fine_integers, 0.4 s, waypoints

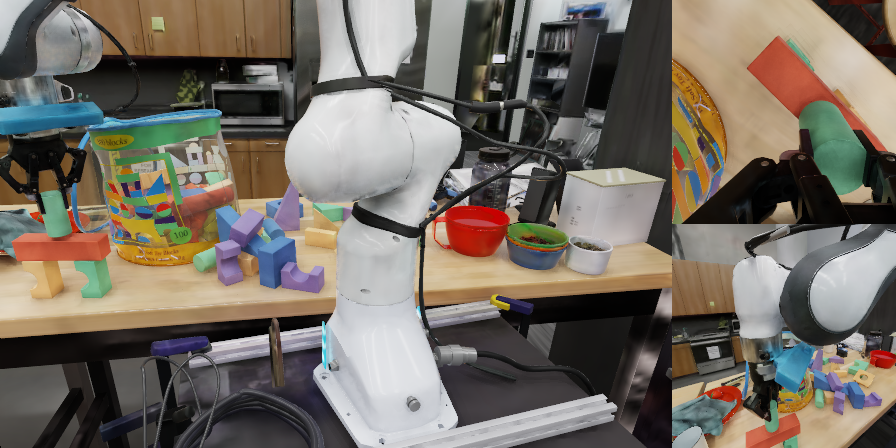R 323 475 175, 0 0 -100, -49 87 0, 32. Camera -494 203 421, 89 -26 -37, -28 -96 0
32339,47519,17450,-7914,30353,10,3241

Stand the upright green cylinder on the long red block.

32228,47356,17567,-7914,30353,10,6960
